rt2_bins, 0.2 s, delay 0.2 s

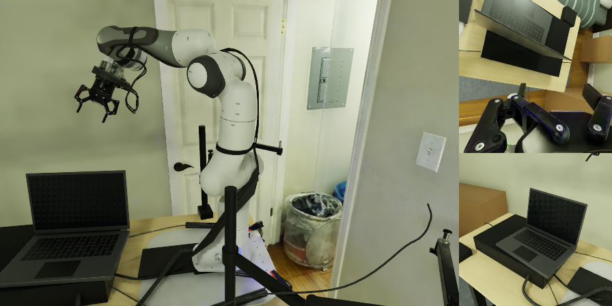R 269 502 407, -35 42 -84, -20 84 50, 83. Camera -817 159 643, 92 -16 -35, -17 -98 0

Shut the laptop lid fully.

0 120 124 107 114 119 118 0
